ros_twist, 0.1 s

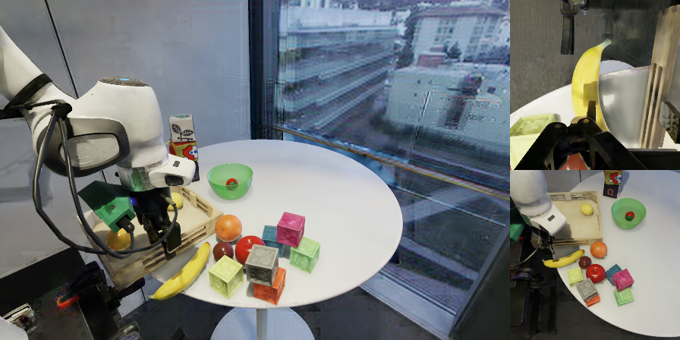R 324 -44 93, -2 0 -100, -6 100 0, 64. Camera 182 -487 510, 60 63 -48, 72 -69 -1

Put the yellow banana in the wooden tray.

twist: {linear: {x: 0.007, y: -0.035, z: -0.013}, angular: {x: -0.05, y: 0.01, z: 0.06}}
gripper: {position: 0.064}
